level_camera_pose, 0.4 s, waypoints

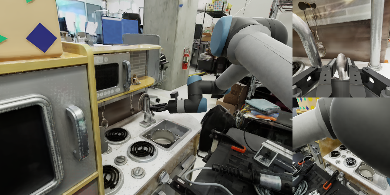R 44 400 870, -91 24 33, 37 16 91, 20. Camera 548, 1 36 93, 100 -4 0
R511600468409524533537516591020

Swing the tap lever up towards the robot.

R512599467409523535538511592000
